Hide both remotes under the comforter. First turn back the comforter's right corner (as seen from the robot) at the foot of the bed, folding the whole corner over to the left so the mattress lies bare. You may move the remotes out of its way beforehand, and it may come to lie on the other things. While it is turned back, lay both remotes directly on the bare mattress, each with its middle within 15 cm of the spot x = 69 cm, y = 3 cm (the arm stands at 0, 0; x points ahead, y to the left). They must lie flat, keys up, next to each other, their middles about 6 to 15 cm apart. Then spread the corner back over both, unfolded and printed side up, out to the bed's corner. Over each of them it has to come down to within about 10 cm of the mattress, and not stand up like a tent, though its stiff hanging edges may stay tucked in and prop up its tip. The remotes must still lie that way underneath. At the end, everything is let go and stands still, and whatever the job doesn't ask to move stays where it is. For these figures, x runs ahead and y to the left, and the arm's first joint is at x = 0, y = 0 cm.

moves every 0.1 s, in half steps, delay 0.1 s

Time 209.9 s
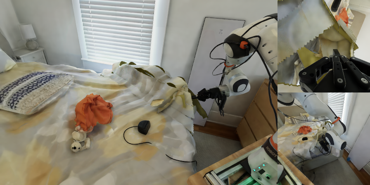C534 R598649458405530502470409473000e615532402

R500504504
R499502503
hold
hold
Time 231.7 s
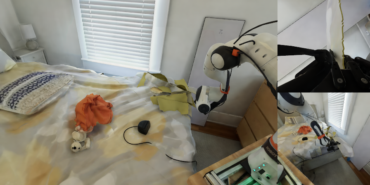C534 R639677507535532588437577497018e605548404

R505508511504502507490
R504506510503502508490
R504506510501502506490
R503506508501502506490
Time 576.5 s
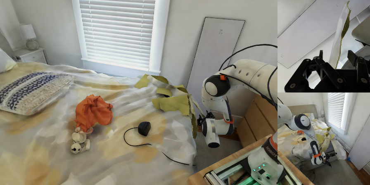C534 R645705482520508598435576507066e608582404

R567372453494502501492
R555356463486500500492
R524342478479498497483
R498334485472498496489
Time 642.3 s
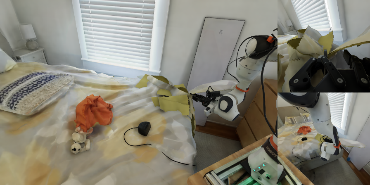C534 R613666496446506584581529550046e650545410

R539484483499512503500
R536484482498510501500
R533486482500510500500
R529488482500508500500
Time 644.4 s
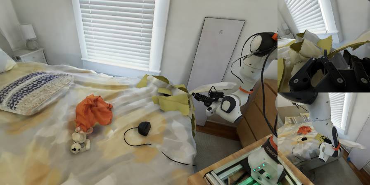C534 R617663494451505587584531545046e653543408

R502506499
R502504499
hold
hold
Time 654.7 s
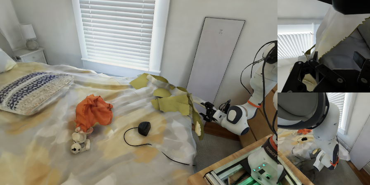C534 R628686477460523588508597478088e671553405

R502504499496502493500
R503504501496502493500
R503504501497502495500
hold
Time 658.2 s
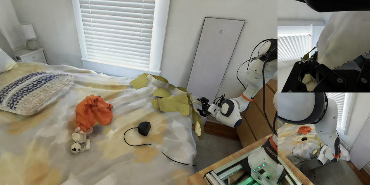C534 R625686489461527588510596475088e666552407

R503496501
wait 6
R501478497508500497491
R501460497514498496491
R500444496518498496486
R499432491522498493492
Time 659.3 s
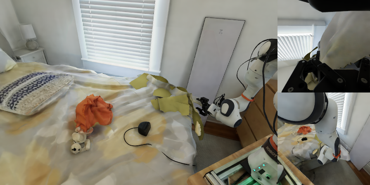C534 R625684490461524589510597478077e666552407

R499426487522496493486
R498422485525496494492
R499428487518496496477
R497438488512496497482
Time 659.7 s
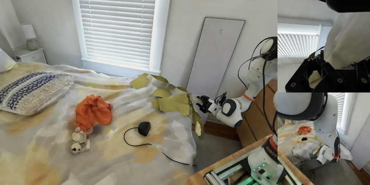C534 R625676491461516591513598488060e667549406

R497446488508498497468
R495448489505498497479
R494450490505498497460
R495452489503498498463
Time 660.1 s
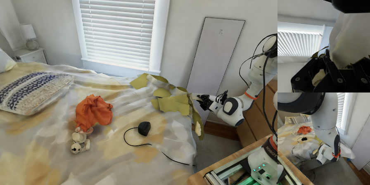C534 R625671490460514591513599491032e668546405

R498462489503498498474
R498474489503500498480
R501482490502500499482
R501486490502500499483
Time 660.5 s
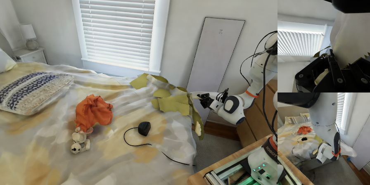C534 R624667490460513591513599492017e667543404

R501486490502500499483
R501486490
R501488490
R502490492
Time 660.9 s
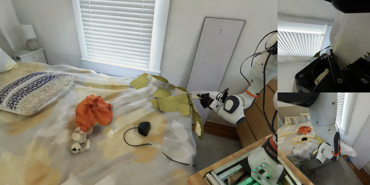C534 R624666490460513591513599492017e668542404

R503494493
R504498495
R506500494
R507502496
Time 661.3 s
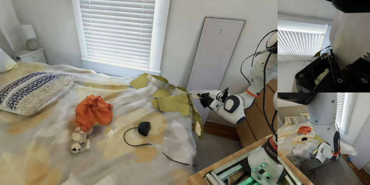C534 R624665490460512591514599493016e668541404

R507502496
R508504497
R508504497
R508504497
R508504497
R508504497
R505488497511500488490
R502474496523500476490
R500462496531500466490
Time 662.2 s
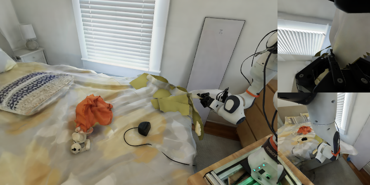C534 R623664489460511591517599496016e668541404

R500456496533500463490
R498454497535500462490
R498452497537500461490
R494454494537500461490
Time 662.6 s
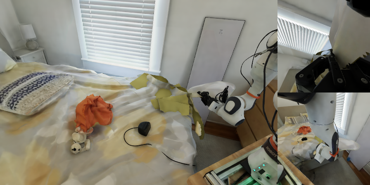C534 R622657488461501592534593513016e668540404

R492458491538498462490
R488462489538496462490
R487464487540496463490
R485470483540494463490
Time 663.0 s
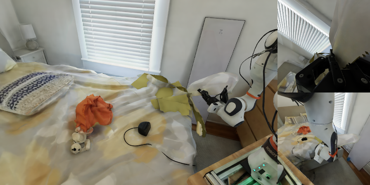C534 R621651487460491591551580530016e666540404

R481474481540494463490
R479482478539494464490
R477488474539494464490
R474494474537496465490
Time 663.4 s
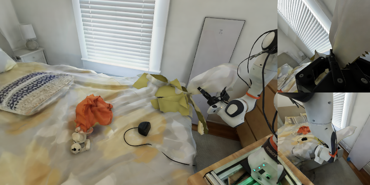C534 R618645485455481587564561546016e663540405

R478500476533496470490
R480504479529496475490
R489508486520496483490
R491508489517496485490
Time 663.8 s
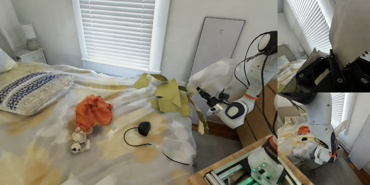C534 R615642481451475584572542555016e661541406

R491508489518496484490
R490508487520494483490
R489508486522494482490
R491512489516496488490
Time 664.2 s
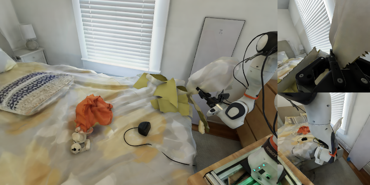C534 R613641480448472581575531559016e659542407

R496514493510496494490
R500516496506496499490
R501516497504496500490
R501516497
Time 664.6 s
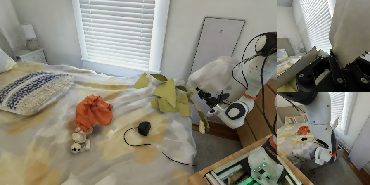C534 R612640479447471580576526560016e659542407

R501516497
R501516497
R501516497
R501516497
R501516497
R501516497
R501516497
R501516497
R501516497
R492506491513498490490
R485498483521500480490
R476496477528502473490
R470496471530502469490
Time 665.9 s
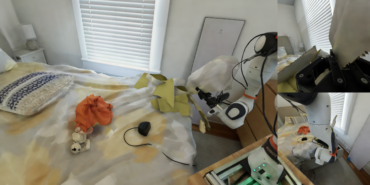C534 R611640478446470579578518560016e658542407

R475500475524500478490
R475504475522500479490
R476508477522500479490
R476512477522500479490
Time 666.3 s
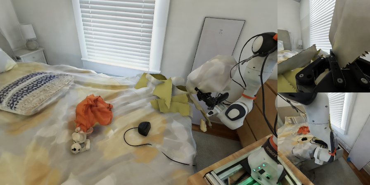C534 R608638475444468576580500559016e655542408

R481514481517500485490
R482516483515500486490
R482518483514500484490
R481518481515500483490
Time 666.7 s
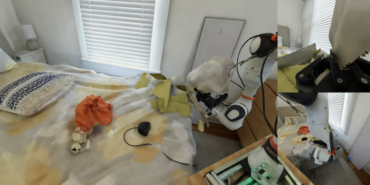C534 R606638473443466575581489557015e654543408

R479518478517500482490
R482518483513498487490
R486518485509496492490
R490516487504496495490
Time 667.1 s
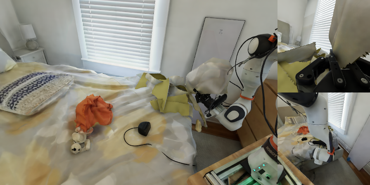C534 R605638472442465573581479555015e652544409

R492516491
R492516491
R492516491
R492516491
R492516491
R492516491
R492516491
R492516491
R492514491
R492514491
R496522493502488496490
R497528495503482493490
R501532497504478491490
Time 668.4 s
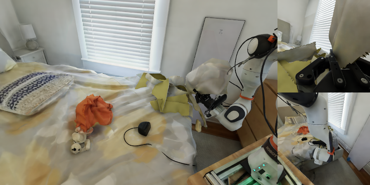C534 R604638471440466572580477555015e652544409

R502538499501476490490
R503542501499478491490
R503548501498476489490
R503554501498476489490
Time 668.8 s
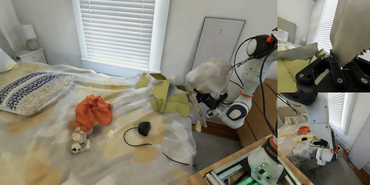C534 R605638472434466567575474560016e651544409

R502556499498476489490
R498554497496480490490
R495554492496484490490
R491552489495488492490
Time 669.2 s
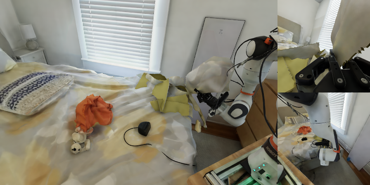C534 R607638473430466563571472564016e651545409

R491550489495488492490
R490550487495488492490
R490550487495488492490
R490550487495488492490
R490550487495488492490
R490550487496488493490
R490550487496488493490
R490550487496488493490
R488550489496488493490
R488550489496488493490
R500500500500500500490
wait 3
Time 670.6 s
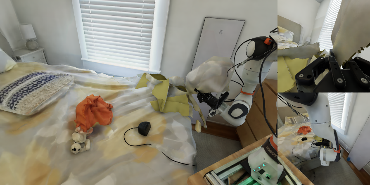C534 R607638473430466562571471564017e651545409

R500504500
R500506500
R500506500
R500506500500500500527
R500506500500500500527
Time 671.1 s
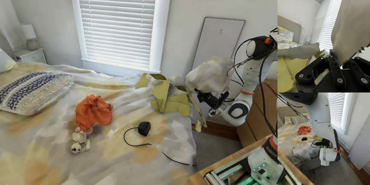C534 R607638473430466563571471564017e651545409

R500506500500500500527
R494504501500498500518
R486502504500498500508
R483502506
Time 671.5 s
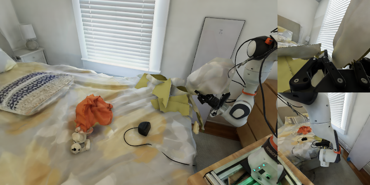C534 R609639473431467564572472564044e652545409

R483502506
R484502505
R487502506
R493502507
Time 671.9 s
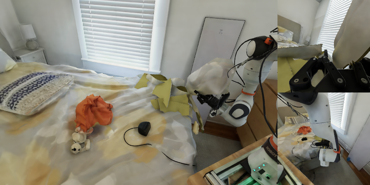C534 R608639473430467563571472564044e651545409

R495502508
R500502507
R513506494
R525512480
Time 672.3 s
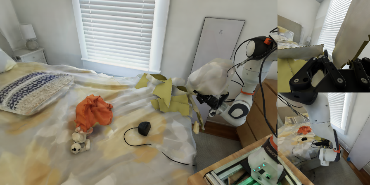C534 R607638473429466562571471565044e651545409

R536516468
R548518456
R554516447
R554514440
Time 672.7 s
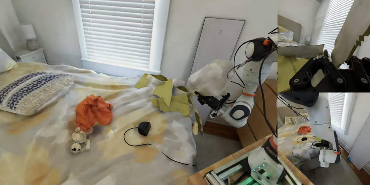C534 R609640471430467563571472564044e652546410

R555512437501500502506
R555512437501500502506
R553512438501500502505
R553512438
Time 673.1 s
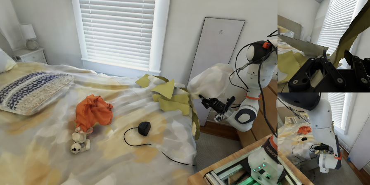C534 R616643465430466563571472564050e655549410

R555514444496498498500
R559514451492498498500
R564512470478498495508
R566510485462498493508
